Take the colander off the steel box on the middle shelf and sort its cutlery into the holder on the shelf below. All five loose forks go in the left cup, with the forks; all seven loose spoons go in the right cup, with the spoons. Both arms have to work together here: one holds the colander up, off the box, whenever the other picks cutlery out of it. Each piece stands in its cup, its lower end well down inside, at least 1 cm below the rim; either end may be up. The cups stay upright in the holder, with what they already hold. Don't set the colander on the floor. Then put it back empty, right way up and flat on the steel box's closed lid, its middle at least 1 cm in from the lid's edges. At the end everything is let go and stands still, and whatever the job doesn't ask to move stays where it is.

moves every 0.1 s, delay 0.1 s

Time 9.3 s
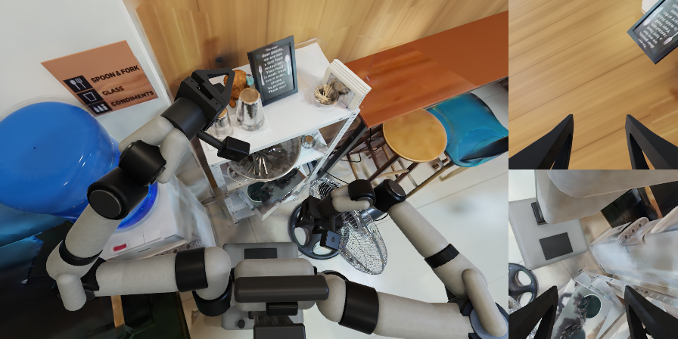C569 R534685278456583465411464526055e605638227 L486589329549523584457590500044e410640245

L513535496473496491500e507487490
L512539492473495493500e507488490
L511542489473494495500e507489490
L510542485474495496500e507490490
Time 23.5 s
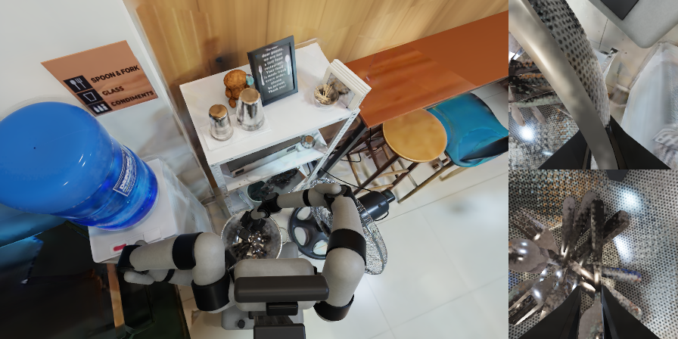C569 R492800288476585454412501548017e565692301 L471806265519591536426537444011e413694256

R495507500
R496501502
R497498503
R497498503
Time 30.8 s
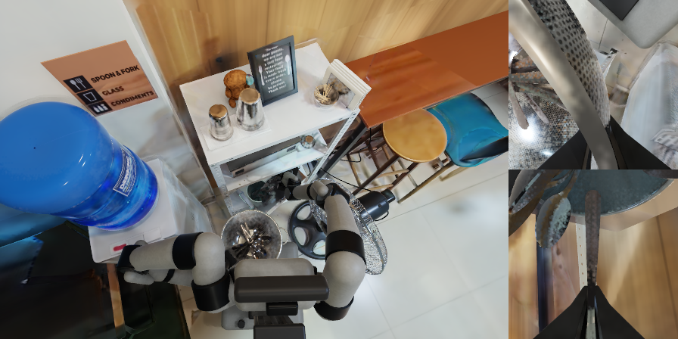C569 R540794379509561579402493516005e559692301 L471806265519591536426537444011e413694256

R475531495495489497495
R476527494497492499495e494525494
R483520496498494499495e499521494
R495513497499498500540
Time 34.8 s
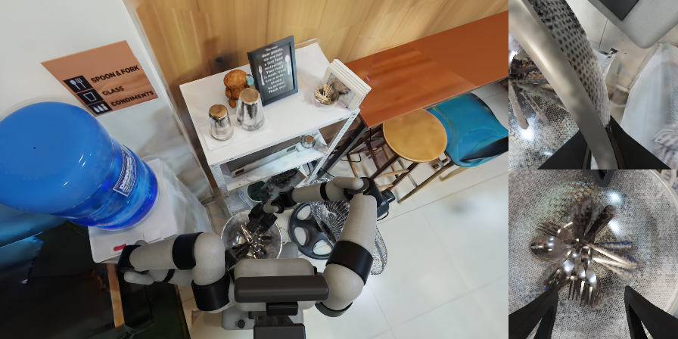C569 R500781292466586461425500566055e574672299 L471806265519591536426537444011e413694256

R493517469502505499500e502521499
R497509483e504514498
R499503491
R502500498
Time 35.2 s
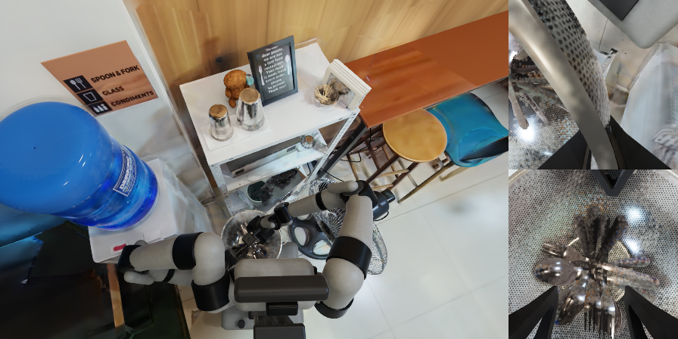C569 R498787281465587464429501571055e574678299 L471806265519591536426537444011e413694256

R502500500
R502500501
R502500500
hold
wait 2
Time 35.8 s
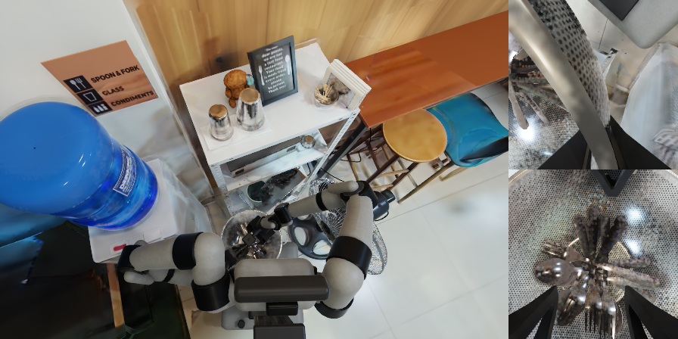C569 R498787281465587465430501571055e574678299 L471806265519591536426537444011e413694256

hold
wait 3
R499512499499500501463
R497523498498501502463
R496533496497501503477
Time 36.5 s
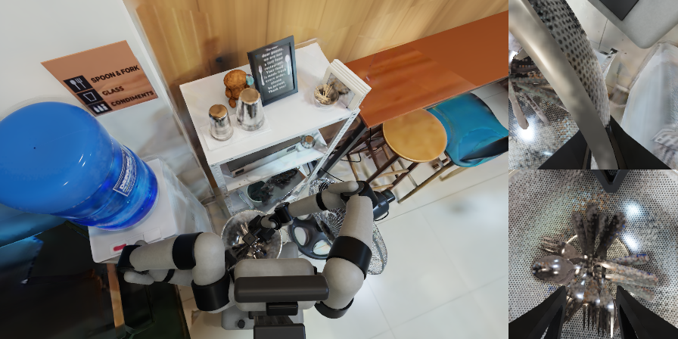C569 R499789283465587466430500572031e574679299 L471806265519591536426537444011e413694256

R491533490496499504500
R493528491497499502500
R494522494
R493510496e499515497
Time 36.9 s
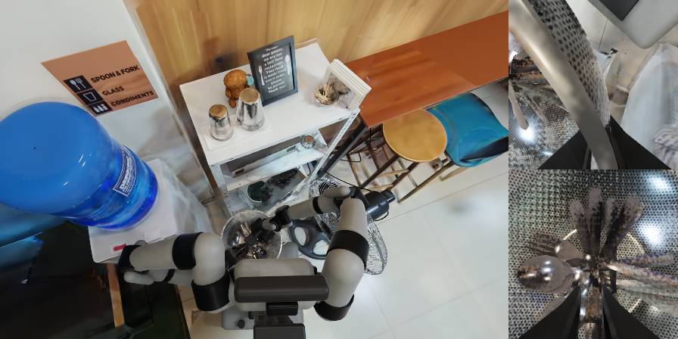C569 R499802281464586463430501572017e572690298 L471806265519591536426537444011e413694256

R494503498e501509497
R496500497
R501502496
R501502496
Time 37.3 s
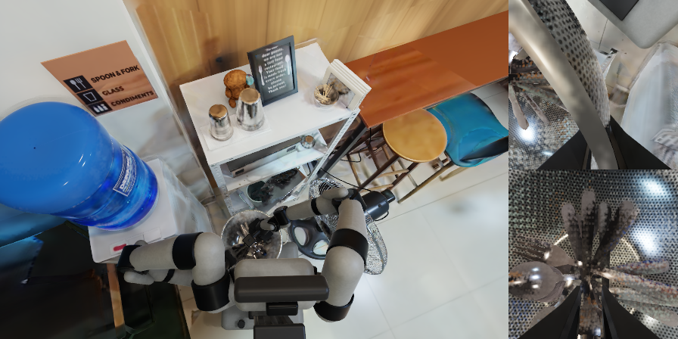C569 R497803282462585464430499572017e572693298 L471806265519591536426537444011e413694256

R500501496
R500501498
hold
hold
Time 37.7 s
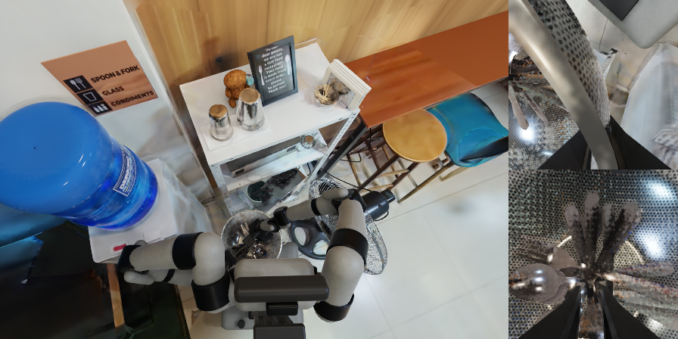C569 R497803280462585463430500571017e572693298 L471806265519591536426537444011e413694256

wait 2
R499503499
R498505497
R499508498
R500509500
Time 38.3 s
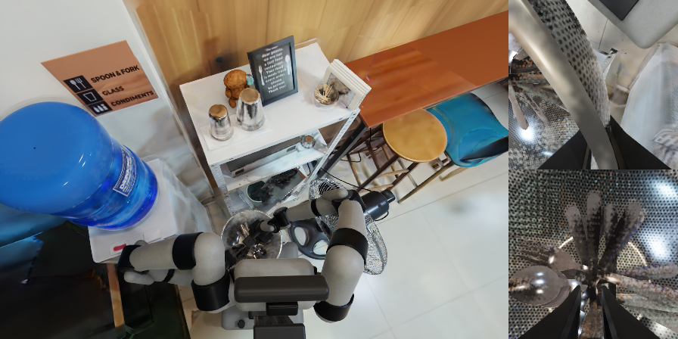C569 R497804280462585462430501572017e572694297 L471806265519591536426537444011e413694256

R498507501
R496505500
R495503500
R497502500
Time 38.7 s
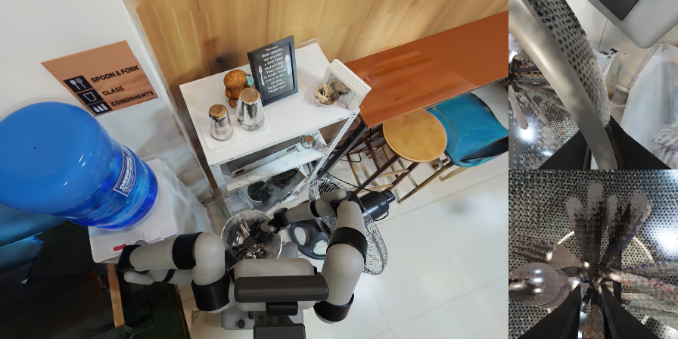C569 R498807280463585463430501572017e572696297 L471806265519592536426537444011e413694256

R498501500500500501482
R498501501500500501482
R499501501500500500493
R499501501501500500493
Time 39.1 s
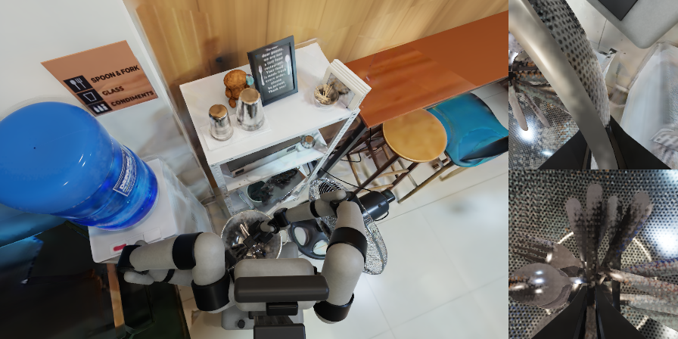C569 R497807280462585462430501572007e571696297 L471806265519592535426537444011e413694256

R499501500500500500493
R499496500
R499491500
R500486500
R500482499
R502489502
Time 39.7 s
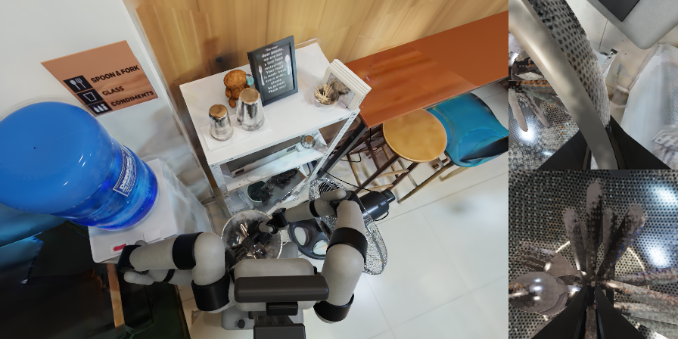C569 R495804279462584462430500571007e571695297 L472806265520591536426537444011e413694256

R504496503
R504499501
R504499501
R504498501
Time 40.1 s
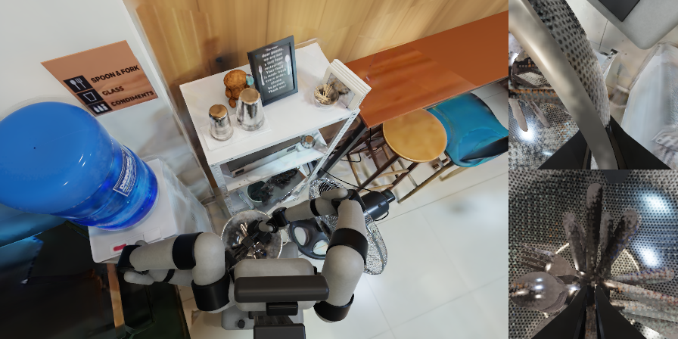C569 R495802279462584462430500571007e572694298 L472806265520591536426537444011e413694256

R502498501
hold
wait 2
R502488500502499501493
R503476501503499501493
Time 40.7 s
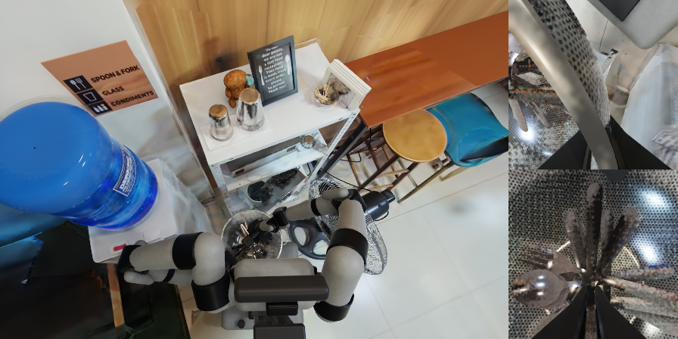C569 R496801280462584462430500571007e573692298 L472806265520591536426538444011e413694256

R507467505507498502493
R511463509510497502493
R519459515515495502493
R522455523520494503493
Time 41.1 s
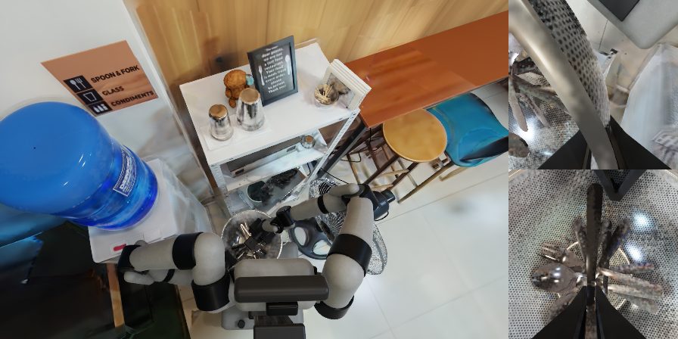C569 R499787280461586468427492568007e577679297 L472806265519591536426537444011e413694256

R528458535525494502493e524450480
R530463543528494501494e524456475
R533473551528497499494
R532480554528498498494
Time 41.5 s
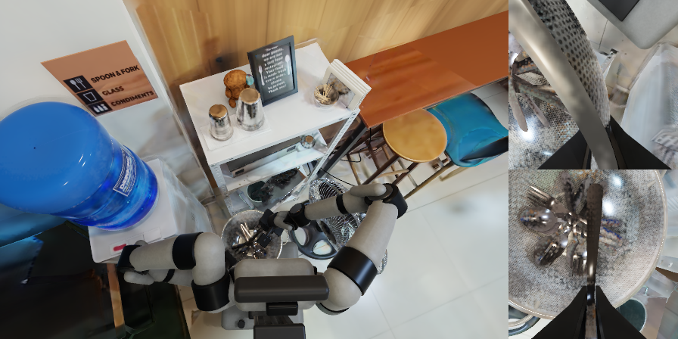C569 R509772294460591495422469555007e585661291 L472806265519591535426537444011e413694256

R529489559528498497494
R527496559527498496494e509503494
R524506560528499495494e507518501
R520513557527500496494
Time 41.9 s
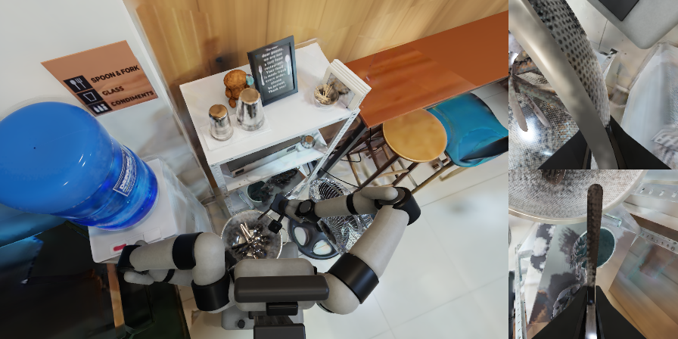C569 R521768318464588531419454536007e587656288 L472806265519591535426537444011e413694256

R502526545525496497494
R485534537524492497494
R471538523518485494494e477552521
R467537517514479491494e476544516
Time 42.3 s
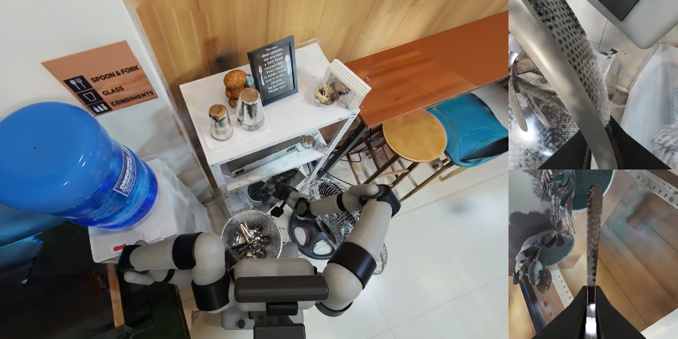C569 R522777340466573560415449513007e583670294 L472806265519591535426537444011e413694256

R476529520511479488494
R481519525509479487494
R482516522509480486494
R484520517510482485494e482519505
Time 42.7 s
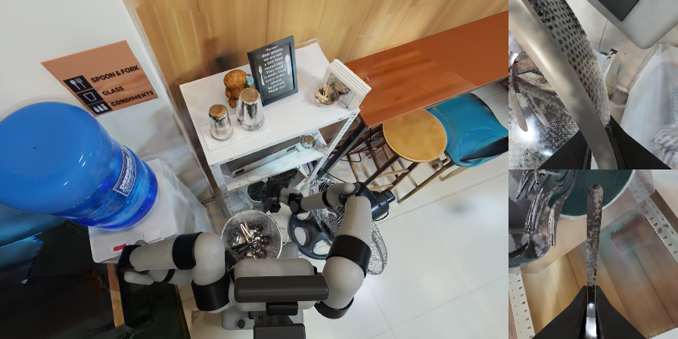C569 R515788348461569561408465481006e573681299 L472806265519591535426537444011e413694256

R480525507510486487494e486528502
R479532498509490490494
R477532491507492493494
R478528490507494494494
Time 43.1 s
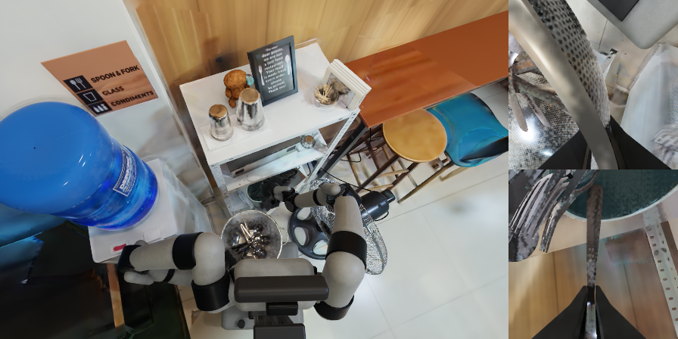C569 R510796353463566565409486461006e566690300 L472806265519591535426537444011e413694256

R482522490506496496494e494528493
R484518491504497498494e500526492
R493512493501499499536
R503508497500500498536
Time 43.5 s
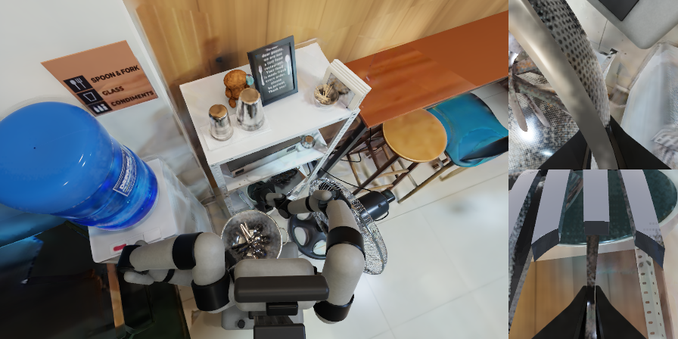C569 R502804350462563568411493456010e563699298 L472806265519591535426537444011e413694256

R500503499500499499528
R500502500501499499508
hold
hold
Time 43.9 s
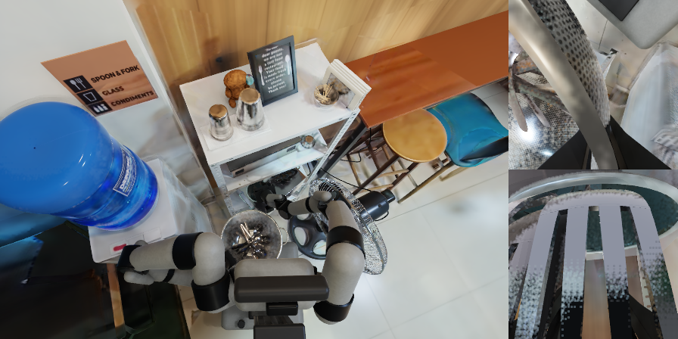C569 R503805350463563568410494456041e563700298 L472806265519591535426537444011e413694256

R499501499
hold
hold
R500497498498497498500
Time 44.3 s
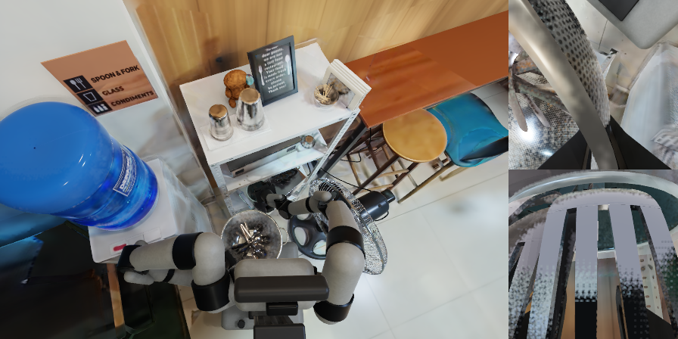C569 R503805350463563568410495456041e563700298 L472806265519591535426537444011e413694256

R501492498496495496500
R501482497493493494500
R508477498491493491500e514465507
R517474490488496488500e518458504
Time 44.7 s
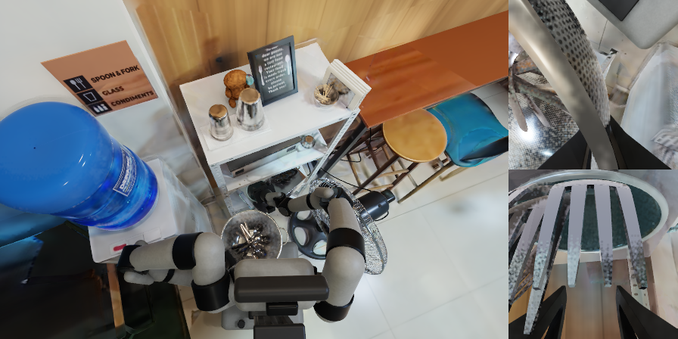C569 R503802347463571560414498449041e564693300 L472806265519591535426537444011e413694256

R522472484487500486500 Le497500493
R523473476485507485500 L501500500e497500493
R522476469484512485500 L502499497
R512480460481513487515 L502500496498502500490
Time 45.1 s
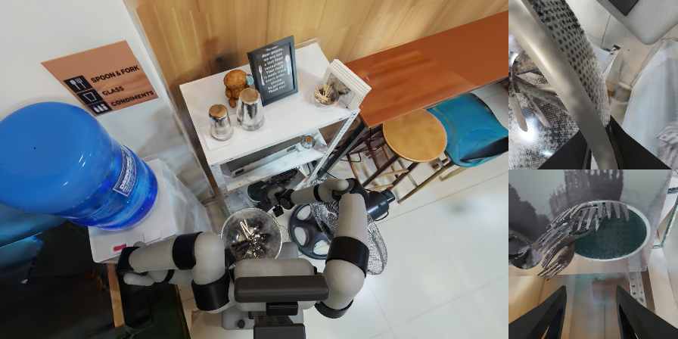C569 R512794337482588544412506452041e569678301 L472806267519591537426538445011e412694255

R502481458481513489515e507485498 L503500501499504500490
R490481457480512491508e503493500 L504500506500506500490
R485485451477512493500 L505500510502508500490
R478489449475509494500 L506500509501508500490
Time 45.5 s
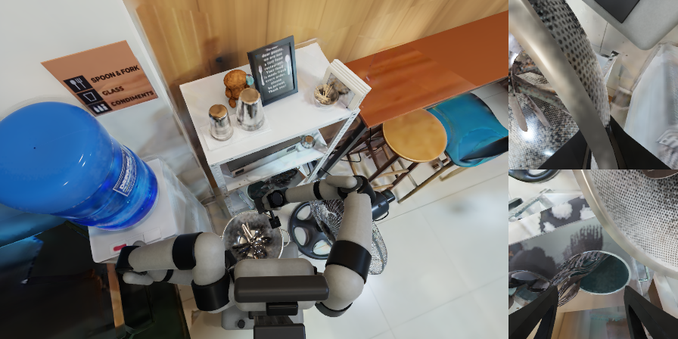C569 R513787319504598517406510467055e570672301 L472806266521592534423537448011e412693256

R470489450475507496500 L506500508501508500490
R468494451475505498500 L506500507501508500490
R473498453475504498500 L505500507501508500490
R479503462478503499500 L504500506501506500490e498499497
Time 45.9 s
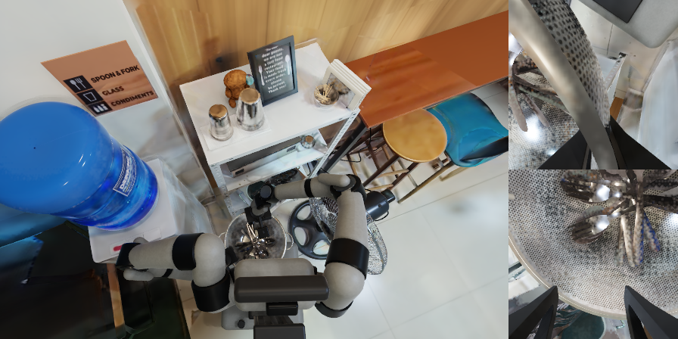C569 R504784299513598482404508474055e565676303 L474806268525591532418537457011e413692258

R481505469481502501500 L502500505500504500490e497500495
R488509477484501501500 L501500502
R492510482487499502500
R495505490493499502500
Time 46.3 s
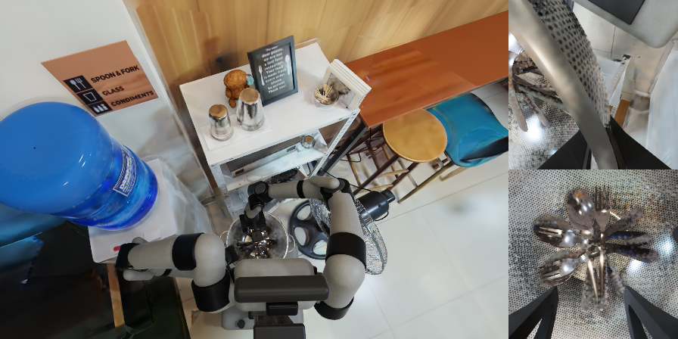C569 R500787289513590458403503475055e561685303 L475806269527591530416538461011e412692257

R495500495497500501500
R495497499
R496497499
R497497498
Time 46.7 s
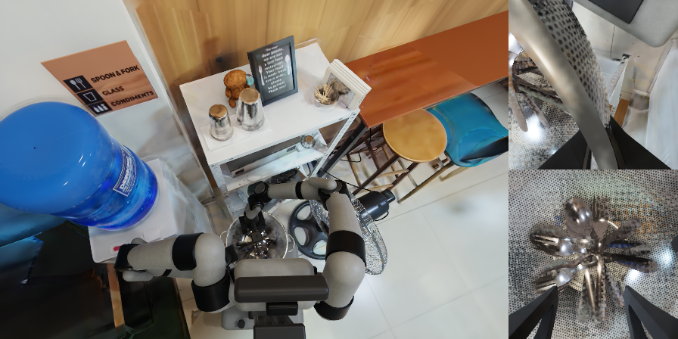C569 R500788287513588455403501474055e560688303 L475806270526591531416537461011e412692257

R497497498
R497498500
R498499500
R499499499
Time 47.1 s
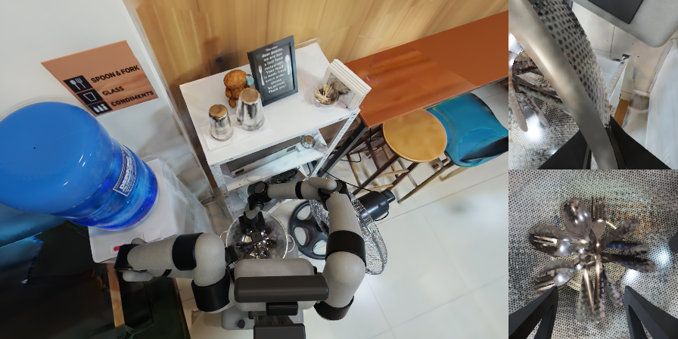C569 R499788287513588455403501474055e560688303 L475806269526591531416537461011e412692257

hold
hold
R499511495499500500463
R498522489497500499463
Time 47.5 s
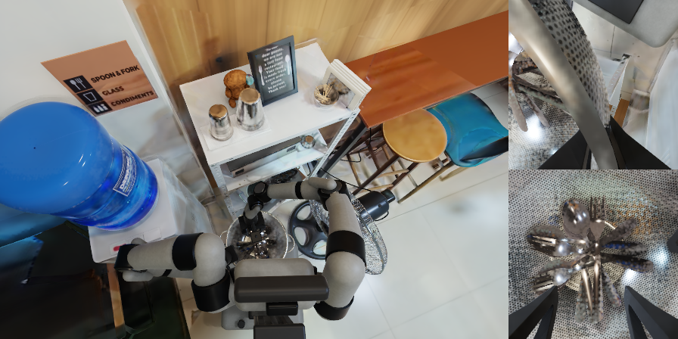C569 R499788287512588454403500475048e559689303 L475806270526591531416537461011e412692257

R497531485496500499477
R496534485497499500500
R498530490
R498523492
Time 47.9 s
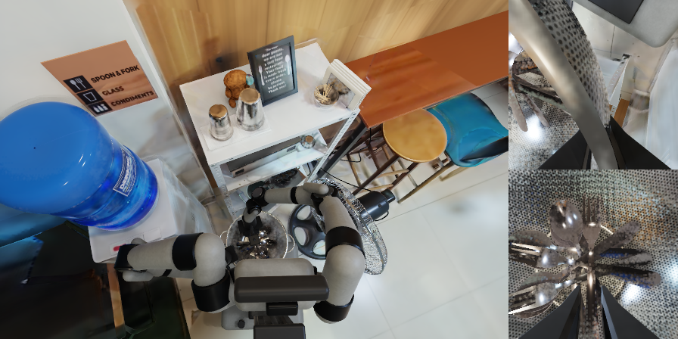C569 R497799283513586451403501475017e556697301 L475806270526591531416537461011e412692257

R499513496
R499506497
R500502499
R501502500
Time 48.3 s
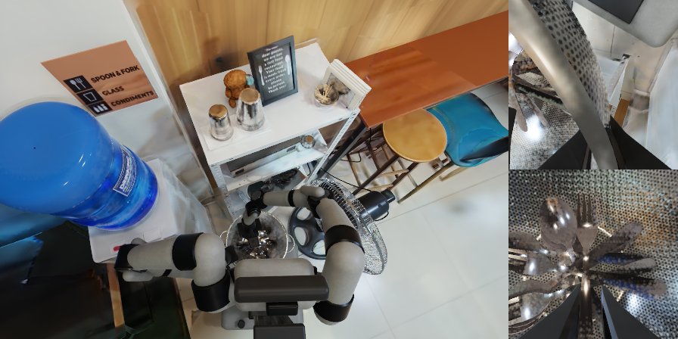C569 R497803282513586450403500475017e554701300 L475806270526591531416537461011e412692257

R501502500
R501502500
R501502499
R501501499
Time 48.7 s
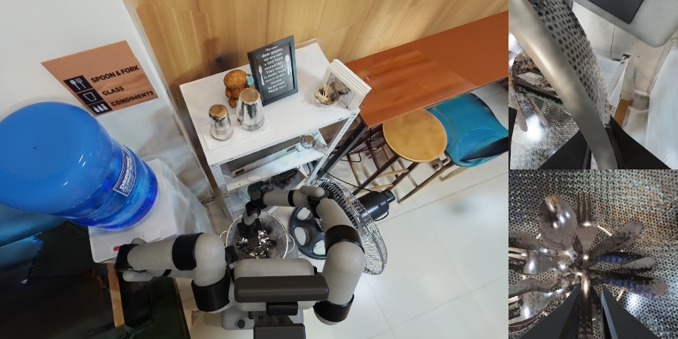C569 R497803282513586451403500475017e554701300 L475806270526591531416537461011e412692257

hold
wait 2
R502503499
R504506498
R504508498
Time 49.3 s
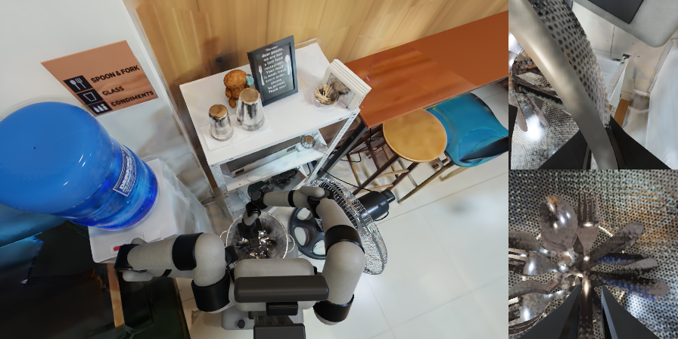C569 R497804281513586451403500474017e554701300 L475806270526591531416537461011e412692257

R502508499
R500507500
R498505499
R498503500
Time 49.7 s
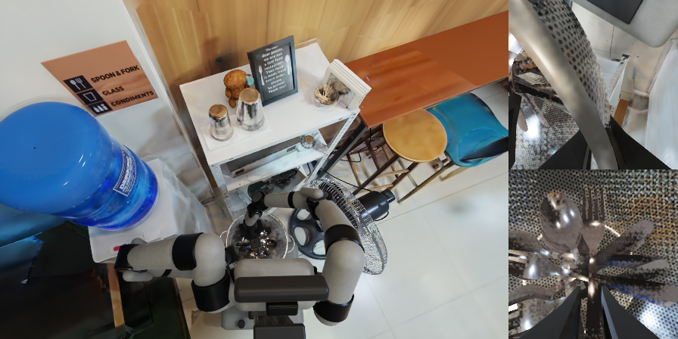C569 R499807281514586451403500474017e553703299 L475806269526592530416537461011e412692257

R499503501 L501499502
R500502501499501500482 L502499502
R500502501500501500482 L502499502
R499501499500501500492 L504498503
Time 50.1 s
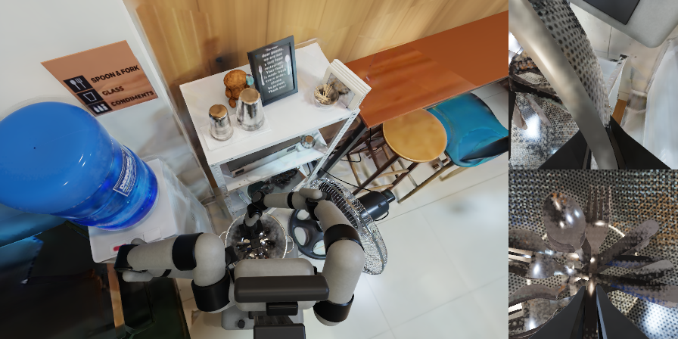C569 R499807281514586450404500473008e553704299 L474807269525592530415536460011e412692257

R499501500500501500492 L504498502
R499501500500501500492 L504498502
R499496499 L504498502
R499491499 L503499502
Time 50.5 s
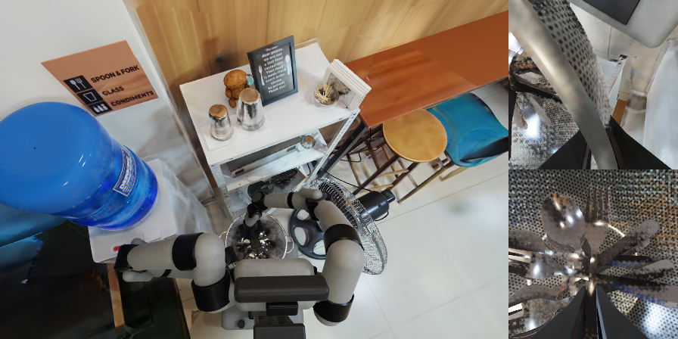C569 R499808281514586450403500474008e553704299 L474807269525592530415536461012e412692257

R500485500 L503499502
R501482501
R503488503 L493502500
R505495505 L492503498
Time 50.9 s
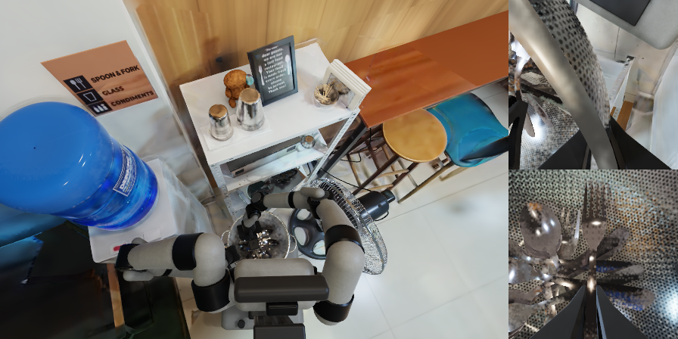C569 R496803279511585449403498474008e554702300 L477805270529591531416539462012e412692257

R505498503 L493504496
R504498503 L494503496
R504498503 L495503497
R504498503 L498501498
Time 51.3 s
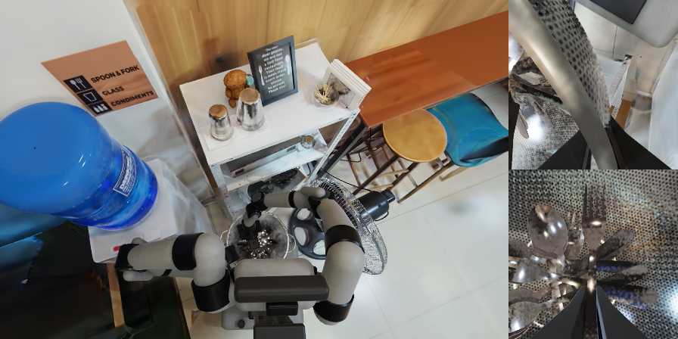C569 R497803280512586450403498475008e555701300 L476806270527591531416538461012e412692257

R503498502 L499501498
R502499501
hold
hold
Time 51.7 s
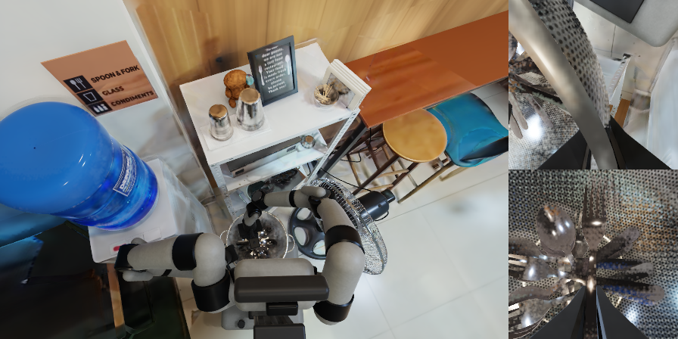C569 R497802280512586450403499475008e555700300 L475806270527591531416538461012e412692257

hold
R499488501501500500492
R498477503503501501492
R496468511509504503492
R497466517513506504492
R497464522517508505492
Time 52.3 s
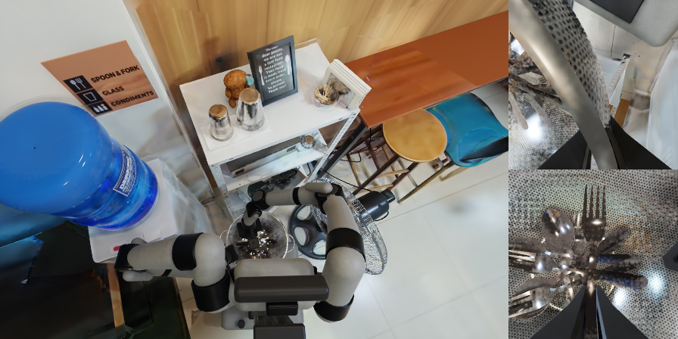C569 R496792282509589456403498477008e560692302 L475806270527591531416537461012e412692257

R497464526520509506492
R502464531522509508492
R506464536523510508492
R513466542525510508492
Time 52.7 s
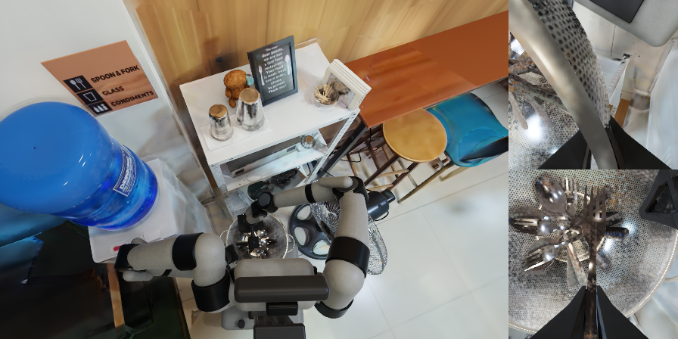C569 R495777291495598481401493489008e570675301 L475806270527591531416537461012e412692257

R516468544525509509492
R523472545525509509492
R526474547525509509492
R527482545525507509492
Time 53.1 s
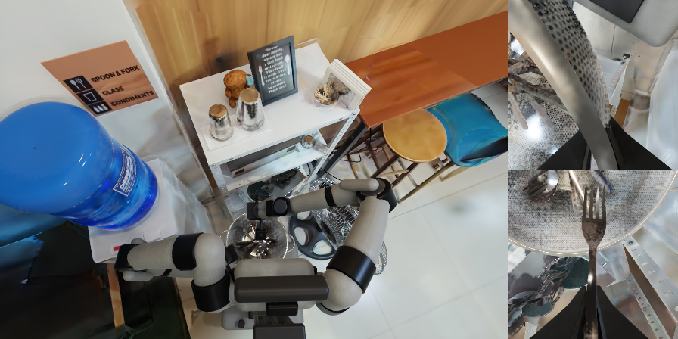C569 R501766308482597517402482498008e580662295 L475806270527591531416537461012e412692257

R526489543526505509492
R519506532525502509492
R511518525525500509492e507537503
R501539522521494506492e498554511
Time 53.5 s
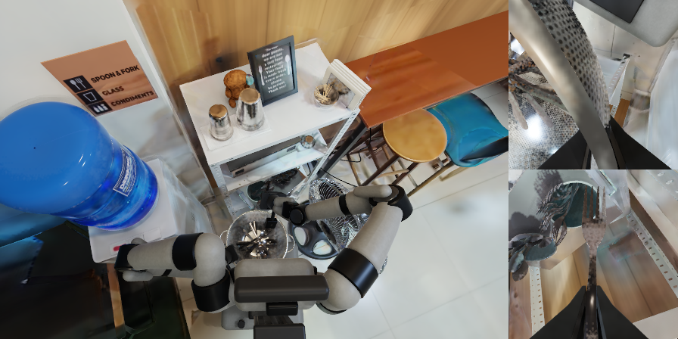C569 R511763326473580553404471495008e586662291 L475806270527591531416537461012e412692257

R491554517517488503492
R490548531510484496492
R490537541502482492492
R490525550500486490492e478515513
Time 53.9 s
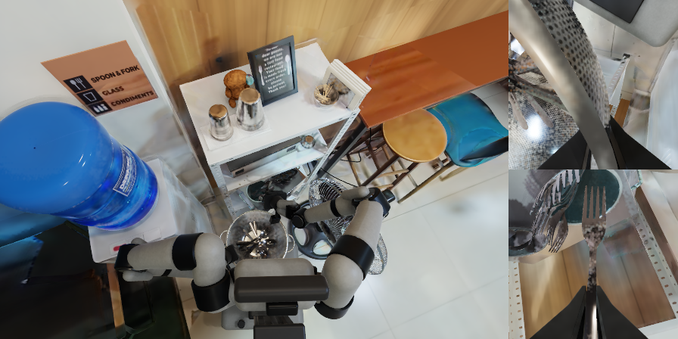C569 R513783336464571561407476474008e581680295 L475806270527591531416537461012e412692257

R490524549499490490492e475517513
R484533521498494492492
R478538505499498495492
R475534493500501498492
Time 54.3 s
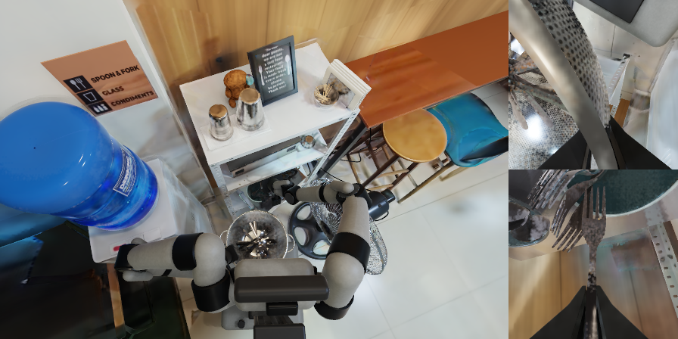C569 R511793354469575558407489465008e572686299 L475806270526591531416537461012e412692257

R480531488501503499492
R483520490502503501492
R486516491501503501492
R491509495501501501527
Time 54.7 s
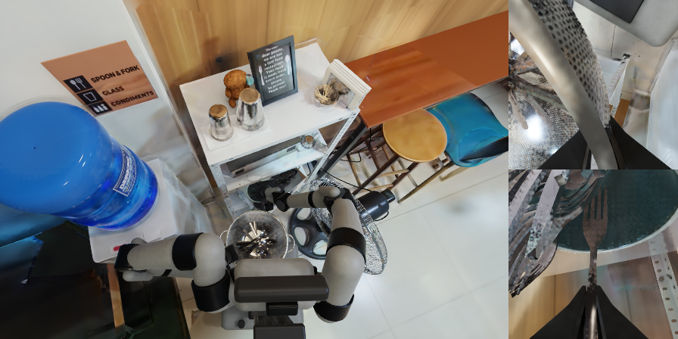C569 R505803351473575560405492469008e566696299 L475806270526591531416537461012e412692257

R493504497501500501527
R495501500501499501520
R495500500
R495500499
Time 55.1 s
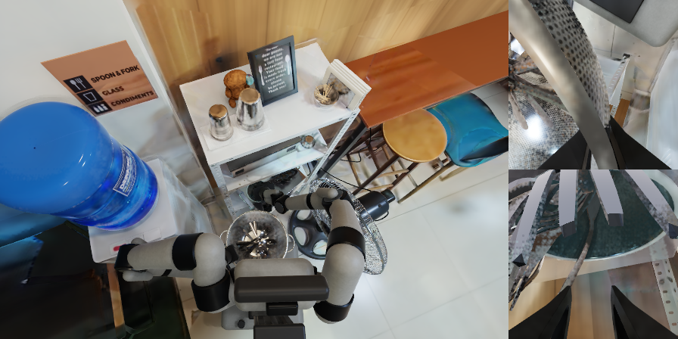C569 R504805350474575561405492470032e565698299 L475806270526591531416537461012e412692257

R495500499
R496500499
R498500500
hold
